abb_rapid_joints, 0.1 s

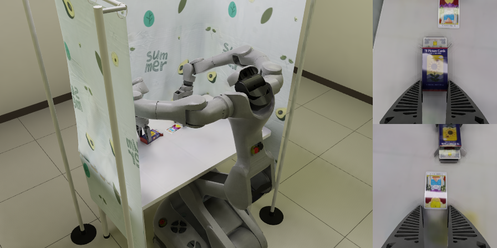R joints 22 -36 -115 -75 36 -17 59, 558 -104 21, -5 29 -96, 98 18 0, 61. L joints -16 40 100 -88 -28 52 -58, 554 155 30, 2 -14 -99, -98 -17 0, 61. Camera -849 1014 1237, 64 -53 -56, -64 -77 0
T_ROB_R: MoveAbsJ [22.0,-35.7,-115.1,-75.2,35.6,-17.3,58.9], vmax, fine, tool0;
T_ROB_R: g_MoveTo 61.2;
T_ROB_L: MoveAbsJ [-16.0,40.4,99.7,-88.2,-28.5,52.1,-57.6], vmax, fine, tool0;
T_ROB_L: g_MoveTo 61.4;

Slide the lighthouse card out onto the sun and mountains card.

T_ROB_R: MoveAbsJ [22.3,-33.6,-113.9,-74.4,36.5,-18.7,59.3], vmax, fine, tool0;
T_ROB_R: g_MoveTo 61.4;
T_ROB_L: g_MoveTo 59.3;
